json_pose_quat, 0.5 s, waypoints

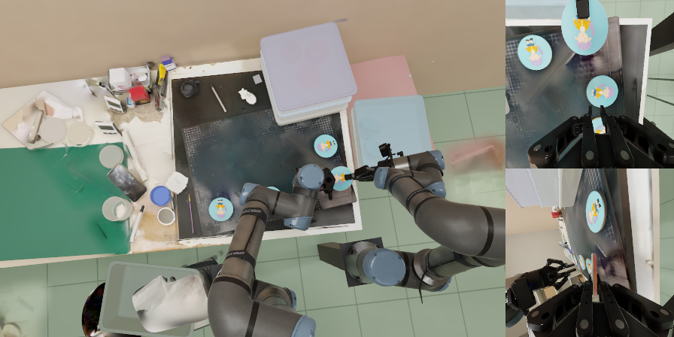R 321 -239 71, 1 91 -41, -22 -40 -89, 11. L 310 -46 85, 1 -1 -100, -100 6 -1, 21. Camera 177 140 1418, 17 -2 -98, -16 -99 -1
{"right": {"position": [0.321, -0.239, 0.071], "rotation": [0.542, -0.833, 0.094, 0.056], "gripper": 0.011}, "left": {"position": [0.310, -0.046, 0.085], "rotation": [0.000, -0.687, 0.727, -0.004], "gripper": 0.021}}

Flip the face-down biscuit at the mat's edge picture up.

{"right": {"position": [0.328, -0.218, 0.062], "rotation": [0.545, -0.836, 0.061, 0.018], "gripper": 0.009}, "left": {"position": [0.309, -0.022, 0.093], "rotation": [0.000, -0.686, 0.728, -0.003]}}
